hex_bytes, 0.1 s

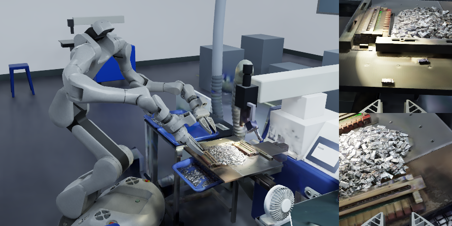R 147 731 1471, 65 75 16, 7 15 -99, 24. L 250 785 1835, 41 50 -76, -88 -1 -48, 21. Camera 811, 0 34 94, 100 0 0

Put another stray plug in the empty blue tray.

800800800800800800CB08147FA8347E87FD816CF9
